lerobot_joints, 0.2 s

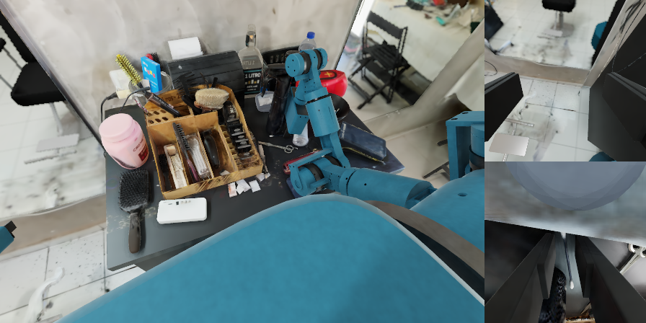R joints 139 -89 92 81 6 -127 -60, 481 -485 13, 6 9 -99, -87 49 -1, 18. L joints -111 -38 165 -123 18 68 -87, 544 420 43, 77 -1 -64, -1 -100 1, 72. Torso joints 416. Base. Head -30 54. Camera 53 -31 650, 50 -31 -81, -50 -87 2
{"right_j1.pos": 139.0, "right_j2.pos": -88.7, "right_j3.pos": 92.3, "right_j4.pos": 81.3, "right_j5.pos": 5.7, "right_j6.pos": -127.0, "right_j7.pos": -59.6, "right_grip.pos": 25, "left_j1.pos": -111.3, "left_j2.pos": -38.3, "left_j3.pos": 165.4, "left_j4.pos": -123.0, "left_j5.pos": 18.2, "left_j6.pos": 68.1, "left_j7.pos": -87.5, "left_grip.pos": 100, "t1.pos": 415.7, "forward.pos": 0.0, "left.pos": 0.0, "turn_left.pos": 0.0, "pan.pos": -30.0, "tilt.pos": 53.9}

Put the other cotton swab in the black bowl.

{"right_j1.pos": 139.0, "right_j2.pos": -88.7, "right_j3.pos": 92.3, "right_j4.pos": 81.4, "right_j5.pos": 5.7, "right_j6.pos": -127.1, "right_j7.pos": -59.6, "right_grip.pos": 17, "left_j1.pos": -111.3, "left_j2.pos": -38.3, "left_j3.pos": 165.4, "left_j4.pos": -123.0, "left_j5.pos": 18.2, "left_j6.pos": 68.1, "left_j7.pos": -87.5, "left_grip.pos": 100, "t1.pos": 415.7, "forward.pos": 0.0, "left.pos": 0.0, "turn_left.pos": 0.0, "pan.pos": -30.0, "tilt.pos": 53.9}
